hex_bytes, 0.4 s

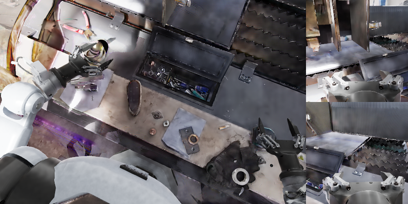R 396 633 134, 6 32 95, 100 -5 -4, 90. L -177 616 377, 68 26 68, 70 2 -71, 90. Camera 773, 0 96 29, 100 0 0

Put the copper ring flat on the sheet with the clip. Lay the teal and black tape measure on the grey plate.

75C8788E8A7B6B75ED0007D2A6697D5EA764978194
